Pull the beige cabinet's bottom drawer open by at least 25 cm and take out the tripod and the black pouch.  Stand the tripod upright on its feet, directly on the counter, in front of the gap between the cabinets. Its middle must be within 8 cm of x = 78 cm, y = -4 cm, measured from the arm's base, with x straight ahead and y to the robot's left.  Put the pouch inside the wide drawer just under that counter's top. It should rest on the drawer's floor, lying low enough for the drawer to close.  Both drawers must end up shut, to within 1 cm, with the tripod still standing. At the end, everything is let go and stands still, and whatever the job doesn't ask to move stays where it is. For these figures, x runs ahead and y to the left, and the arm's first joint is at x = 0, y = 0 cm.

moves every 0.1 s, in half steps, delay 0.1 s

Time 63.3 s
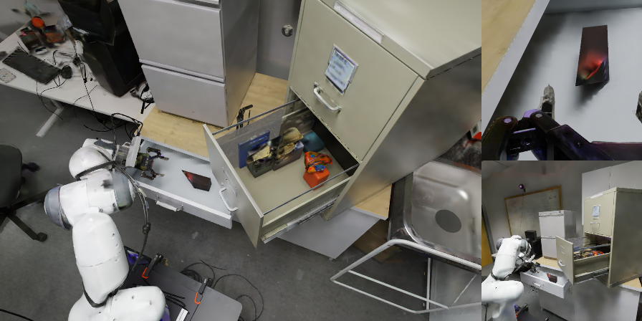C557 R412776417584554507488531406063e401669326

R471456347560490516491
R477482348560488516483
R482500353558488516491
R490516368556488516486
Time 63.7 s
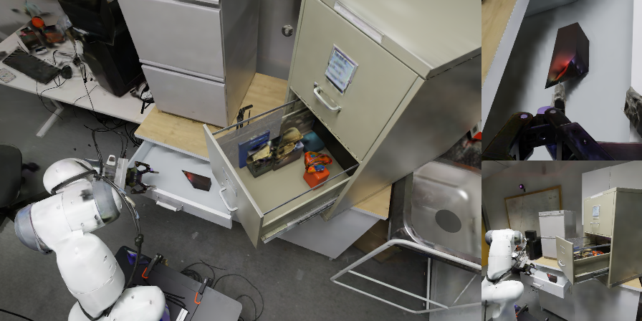C557 R407774396578557527487556418045e403654309

R493526385552488515494
R499538409550488515495
R500544425546488514500
R505552446544488516500
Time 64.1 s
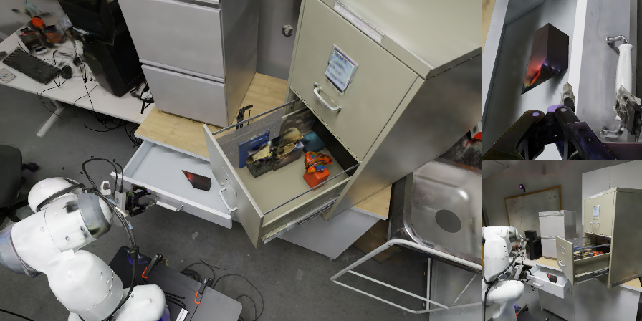C557 R407781379572554544484574434039e403648300

R505556460540488515500
R504552478535490512500
R500550490527490511500
R493534505517492505500
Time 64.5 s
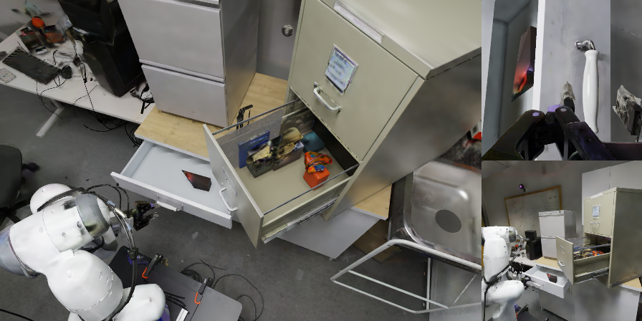C557 R410790371566551556481583447039e403649300

R491516515512494502500
R488502522508496499500
R488494524507496497500
R488492524505496495500
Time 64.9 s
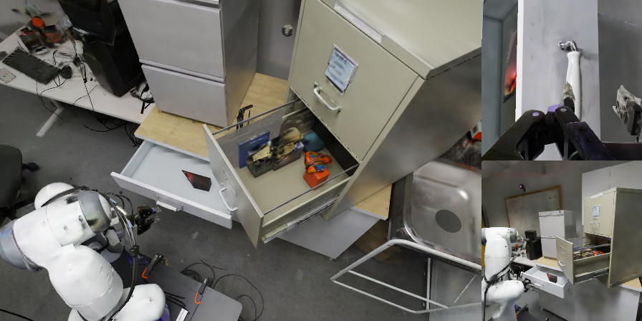C557 R410793369564551557479584450039e402650303

R488492524505496495500
R490494523505496497500
R491498519
R496502512
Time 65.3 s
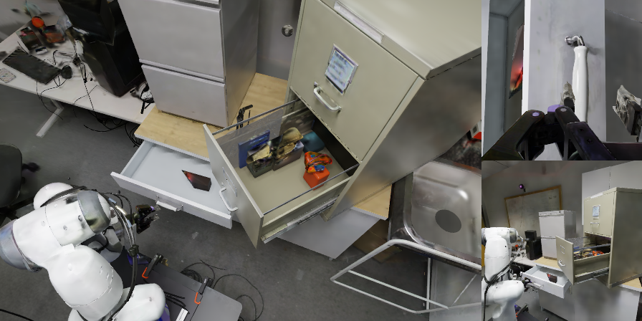C557 R409792372564549560481585451039e401650303

R499502506
hold
hold
hold
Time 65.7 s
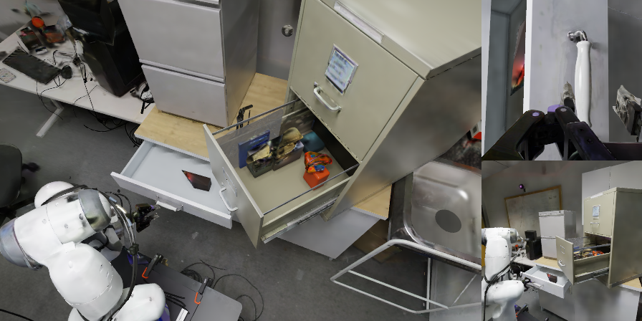C557 R409792373564548560481585451039e401651304

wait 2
R516510513498504498500
R532522528497508495500
R544532540497508495500
R549542545494508497500
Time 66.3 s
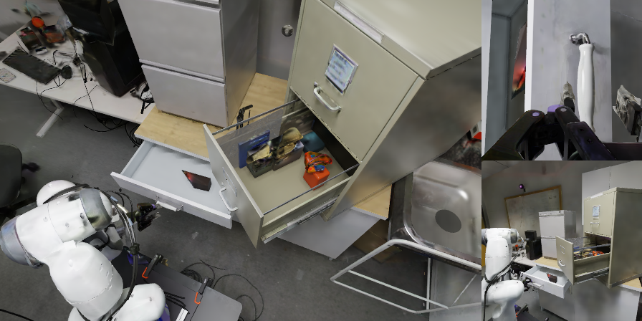C557 R412793375566547559481586452039e401652307

R544542540494506497500
R537538533496504499500
R523528522496502499460
R512518512498502502460
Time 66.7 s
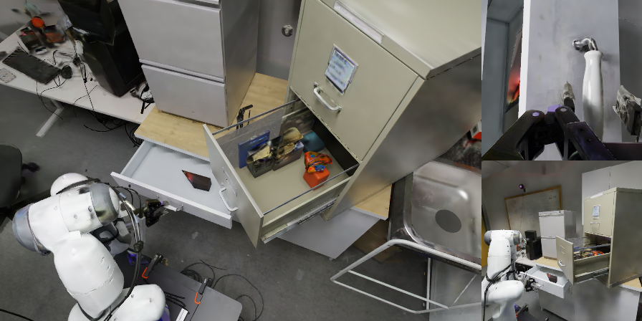C557 R418798380568547557482585451037e402656312

R505510507498502502462
R504506503498500502471
R502504500498500502479
R502506498497500504487
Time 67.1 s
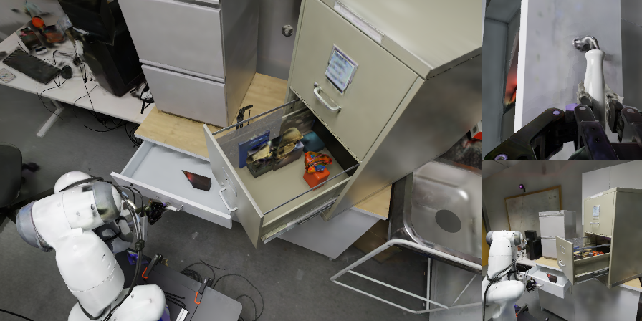C557 R418798381568547557482585451013e402657314

R513506531497500504487
R526506561497500504487
R541506604
R554506639
R561506658
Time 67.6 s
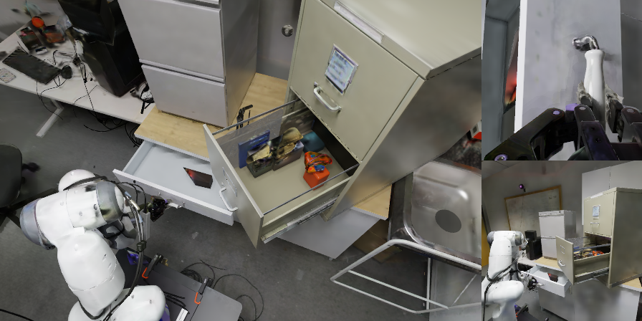C557 R421798390567547557481585451013e405658317

R565506669
R565506669
R565506667
R562506663
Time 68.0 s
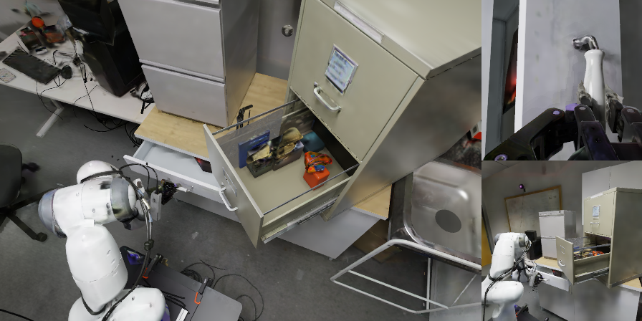C557 R429798411567548557481585451013e409664323

R561508658
R555508641
R550508626
R541508604
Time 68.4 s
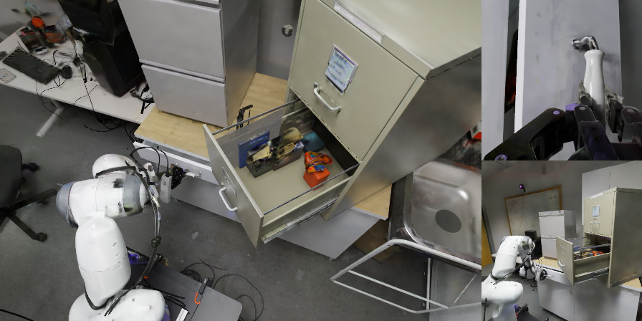C557 R436798432567548557480585451013e412671330

R536508587
R529508570
R525508559
R519508542
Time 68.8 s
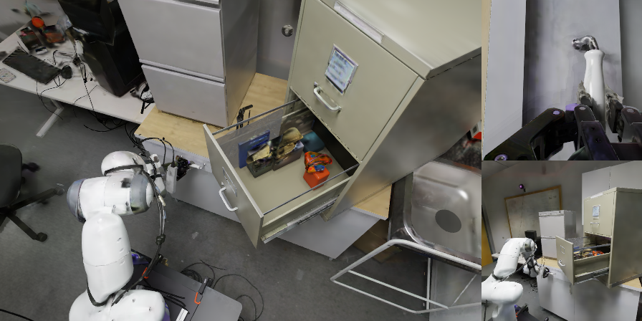C557 R439798440567547557481585452013e414674333

R515508529
R511508520
R511508520
R511508520
R511508520
R511508520
R511508520
R511508520
R511508520
R511508520
R511508520
R511508520
R505504509496500499523
